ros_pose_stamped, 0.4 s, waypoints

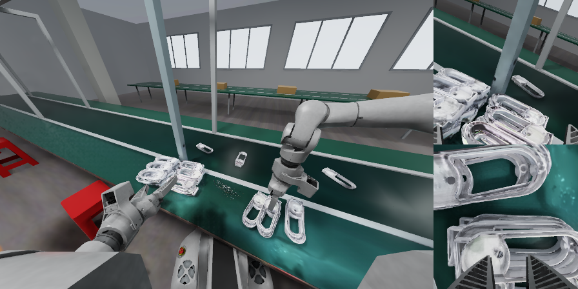R 184 -214 102, -1 0 -100, -80 60 1, 34. L 215 256 207, 94 -2 -35, 10 -95 30, 119. Base. Camera -117 26 611, 84 0 -55, 0 -100 0
right_pose: {position: {x: 0.1842, y: -0.2143, z: 0.1020}, orientation: {x: 0.445, y: -0.895, z: -0.003, w: 0.003}}
right_gripper: {position: 0.0344}
left_pose: {position: {x: 0.2150, y: 0.2555, z: 0.2068}, orientation: {x: 0.812, y: 0.128, z: 0.561, w: 0.098}}
left_gripper: {position: 0.1192}
base: {forward: 0.0000, left: 0.0000, turn_left: 0.000}

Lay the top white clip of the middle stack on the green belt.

right_pose: {position: {x: 0.1810, y: -0.2142, z: 0.0779}, orientation: {x: 0.447, y: -0.895, z: -0.005, w: 0.002}}
right_gripper: {position: 0.0204}
left_pose: {position: {x: 0.2150, y: 0.2555, z: 0.2069}, orientation: {x: 0.812, y: 0.128, z: 0.561, w: 0.098}}
left_gripper: {position: 0.1184}
